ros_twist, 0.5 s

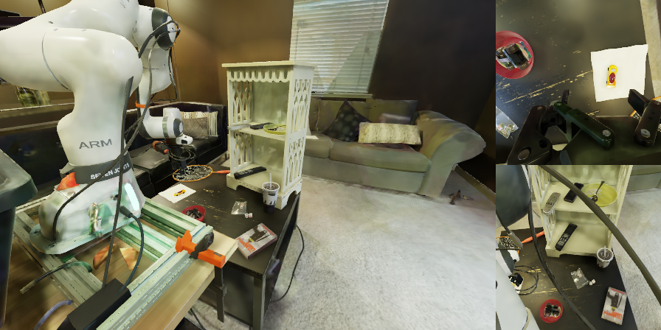R 464 317 195, -2 2 -100, 26 96 2, 85. Camera -204 -507 674, 79 45 -41, 49 -87 0

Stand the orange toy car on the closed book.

twist: {linear: {x: 0.026, y: 0.065, z: -0.086}, angular: {x: -0.02, y: 0.00, z: -0.02}}
gripper: {position: 0.085}
